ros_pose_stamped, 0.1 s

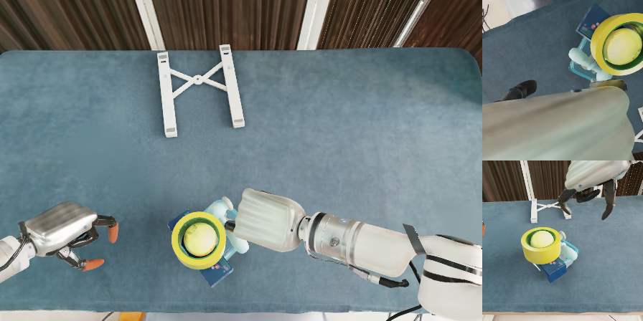R 367 -80 218, 0 0 -100, 36 93 0, 72, tips 4 91 128, -2 148 140, -16 90 98, -25 93 73, -49 92 72. L 348 214 162, -29 -47 -83, 93 -35 -13, 35, tips -25 88 122, -16 120 153, 4 76 101, 21 83 94, 39 86 86. Camera 224 -33 866, 40 -2 -92, -3 -100 1
right_pose: {position: {x: 0.3672, y: -0.0796, z: 0.2185}, orientation: {x: -0.185, y: -0.983, z: 0.002, w: 0.001}}
right_gripper: {position: 0.0723}
right_thumb: {thumb_x: 0.0035, thumb_y: 0.0912, thumb_z: 0.1281}
right_index: {index_x: -0.0020, index_y: 0.1485, index_z: 0.1397}
right_middle: {middle_x: -0.0158, middle_y: 0.0899, middle_z: 0.0982}
right_ring: {ring_x: -0.0247, ring_y: 0.0934, ring_z: 0.0728}
right_little: {little_x: -0.0485, little_y: 0.0918, little_z: 0.0721}
left_pose: {position: {x: 0.3475, y: 0.2140, z: 0.1622}, orientation: {x: 0.778, y: 0.558, z: -0.267, w: 0.110}}
left_gripper: {position: 0.0349}
left_thumb: {thumb_x: -0.0254, thumb_y: 0.0883, thumb_z: 0.1217}
left_index: {index_x: -0.0161, index_y: 0.1198, index_z: 0.1529}
left_middle: {middle_x: 0.0040, middle_y: 0.0762, middle_z: 0.1005}
left_ring: {ring_x: 0.0211, ring_y: 0.0832, ring_z: 0.0944}
left_little: {little_x: 0.0387, little_y: 0.0861, little_z: 0.0861}

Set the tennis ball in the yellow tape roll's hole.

right_pose: {position: {x: 0.3662, y: -0.0826, z: 0.2122}, orientation: {x: -0.184, y: -0.983, z: 0.002, w: 0.002}}
right_gripper: {position: 0.0799}
right_thumb: {thumb_x: 0.0035, thumb_y: 0.0913, thumb_z: 0.1281}
right_index: {index_x: -0.0020, index_y: 0.1484, index_z: 0.1397}
left_pose: {position: {x: 0.3475, y: 0.2140, z: 0.1622}, orientation: {x: 0.778, y: 0.558, z: -0.267, w: 0.109}}
left_gripper: {position: 0.0405}
left_thumb: {thumb_x: -0.0253, thumb_y: 0.0885, thumb_z: 0.1213}
left_index: {index_x: -0.0161, index_y: 0.1195, index_z: 0.1528}
